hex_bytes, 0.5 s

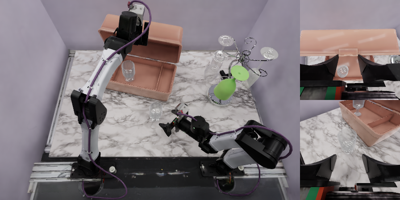R 101 869 398, -73 20 66, 67 0 74, 90. L -46 626 711, 22 38 90, 97 0 -24, 69. Camera 955, 1 87 50, 100 -2 0

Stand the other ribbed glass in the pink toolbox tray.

81B7B79528057EE7FD0148037FC7FF800800800B0B
